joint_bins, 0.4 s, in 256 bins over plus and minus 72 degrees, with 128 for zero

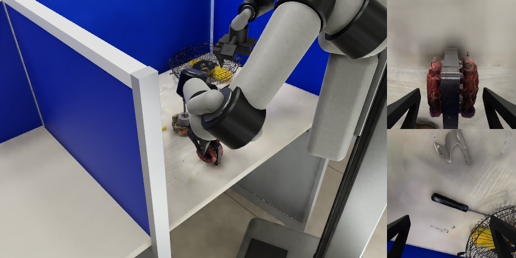R joints -55 72 -75 -141 -7 57 -58, 307 -170 172, 0 0 -100, 100 4 0, 89. L joints -33 51 -63 -118 -64 -48 -68, 284 90 56, -1 0 -100, 27 96 -1, 69. Camera 0 807 715, 33 -71 -62, -91 -42 0

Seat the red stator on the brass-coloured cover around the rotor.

128 128 128 128 128 128 128 252 128 128 128 128 128 128 128 78
